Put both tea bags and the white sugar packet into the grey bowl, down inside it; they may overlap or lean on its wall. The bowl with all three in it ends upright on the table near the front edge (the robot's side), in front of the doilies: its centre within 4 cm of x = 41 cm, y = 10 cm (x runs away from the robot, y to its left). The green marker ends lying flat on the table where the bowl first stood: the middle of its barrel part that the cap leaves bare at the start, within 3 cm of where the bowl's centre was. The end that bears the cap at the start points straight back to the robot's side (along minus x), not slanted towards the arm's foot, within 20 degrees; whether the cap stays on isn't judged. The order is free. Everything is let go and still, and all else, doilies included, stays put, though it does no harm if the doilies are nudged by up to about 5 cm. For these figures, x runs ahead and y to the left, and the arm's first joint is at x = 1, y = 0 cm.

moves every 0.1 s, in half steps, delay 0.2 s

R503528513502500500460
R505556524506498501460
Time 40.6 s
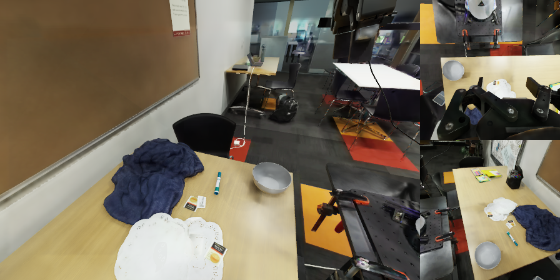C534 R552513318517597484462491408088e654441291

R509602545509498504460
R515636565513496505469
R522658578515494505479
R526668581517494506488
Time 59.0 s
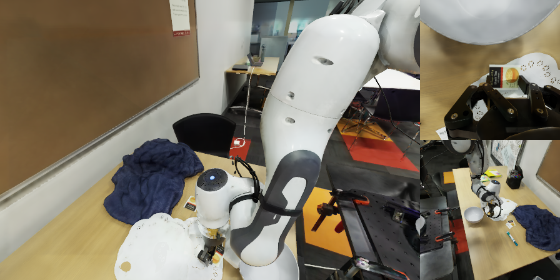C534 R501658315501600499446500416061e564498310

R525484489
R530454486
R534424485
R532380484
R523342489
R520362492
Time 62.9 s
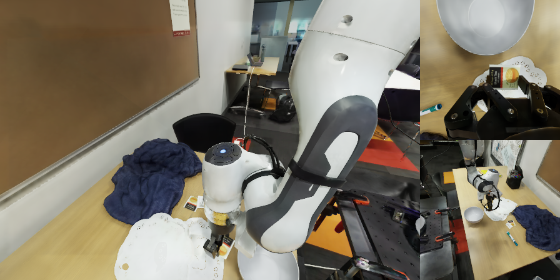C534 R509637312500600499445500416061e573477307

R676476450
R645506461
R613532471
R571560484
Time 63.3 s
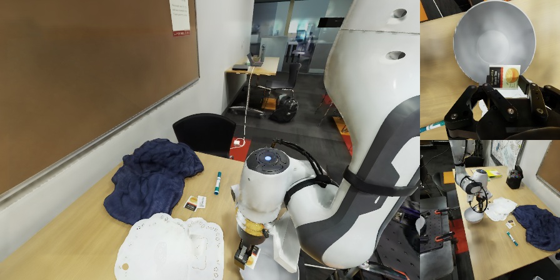C534 R530637305500600499445499416061e575473303

R540582492
R521592496
R511594496
R503568497
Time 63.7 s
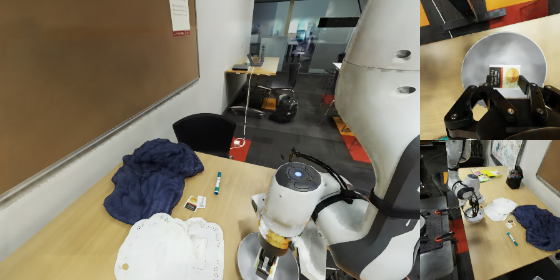C534 R539646303500600500445500416061e572478301

R497542497
R495518497
R495502497
R497496497
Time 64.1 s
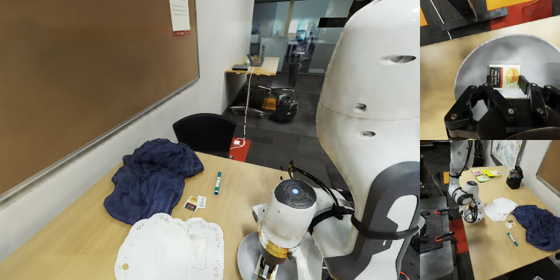C534 R539655303500600500446500416061e567486301

R501494496
R503496497
R503496497
R503496497
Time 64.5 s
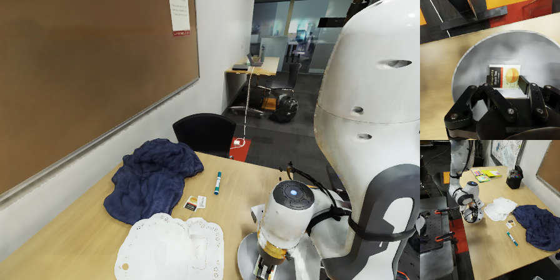C534 R539655303500600500445500416061e567487301

R502496498
R502496498
R502496498
R502496498
R502496498
R502496498
R502496498
R502496498
R502496498
hold
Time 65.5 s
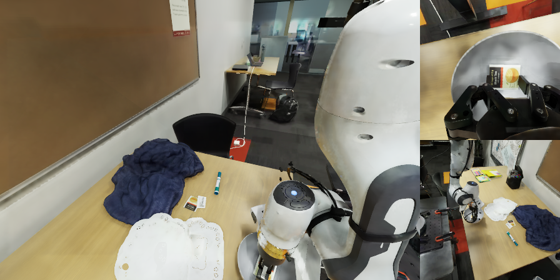C534 R539655302500600500445500416061e567486301

hold
hold
hold
hold
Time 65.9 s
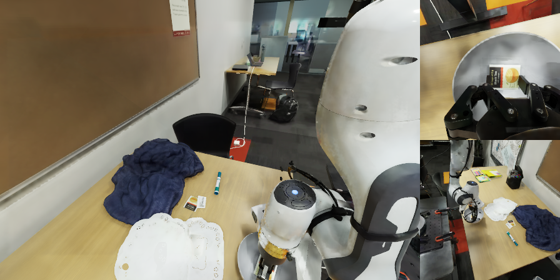C534 R539654302500600500445500416061e567486301

R500500500500500500514
R500500500500500500512
R500500500500500500512
R500500500500500500507
R497464503500490500500
